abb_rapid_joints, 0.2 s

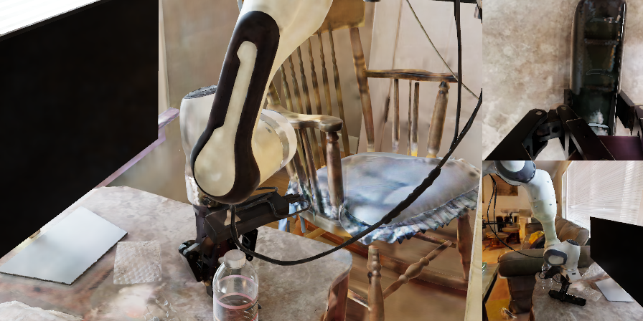R joints 5 54 1 -115 14 164 26, 506 60 15, -11 9 -99, 57 82 1, 47. Camera 182 783 702, 33 -81 -49, -93 -37 0
MoveAbsJ [4.8,54.2,0.8,-115.3,14.4,163.6,26.3], vmax, fine, tool0;
g_MoveTo 47.4;

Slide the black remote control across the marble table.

MoveAbsJ [1.8,53.8,-0.6,-112.4,13.4,159.8,23.6], vmax, fine, tool0;
g_MoveTo 7.1;
